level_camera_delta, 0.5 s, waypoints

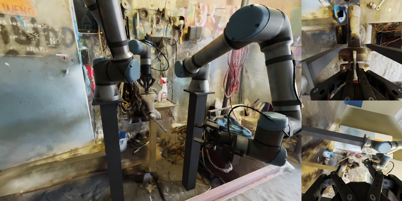R 218 335 565, -84 0 55, -11 -98 -17, 88. L -29 190 875, 3 100 -8, 96 0 29, 10. Camera 394, 0 29 96, 100 0 0

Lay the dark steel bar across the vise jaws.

R500500500500500500500 L500503501500500500490
